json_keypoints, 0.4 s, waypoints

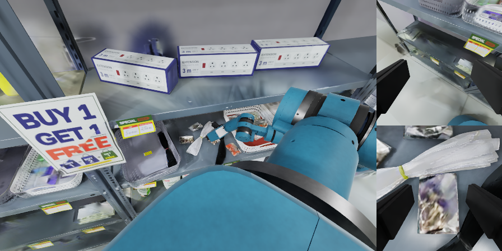R 368 -615 30, 54 -10 -83, -18 -98 0, 61. L 487 300 117, 78 0 -62, 0 -100 0, 72. Base. Head -49 46. Camera 40 -44 772, 46 -52 -72, -75 -66 0
{"right": {"points": [302.9, -602.7, 130.1, 375.3, -575.4, 29.9, 360.5, -654.6, 30.0]}, "left": {"points": [392.8, 300.3, 191.6, 486.6, 254.0, 116.9, 487.0, 346.0, 117.0]}, "base": [0.0, 0.0, 0.000], "head": [-0.853, 0.798]}

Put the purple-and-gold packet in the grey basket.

{"right": {"points": [303.3, -602.4, 116.5, 375.6, -575.6, 16.3, 361.0, -653.9, 16.4]}, "left": {"points": [392.7, 300.4, 191.4, 486.6, 254.0, 116.9, 487.0, 346.0, 116.9]}, "base": [-0.2, -0.1, 0.000]}
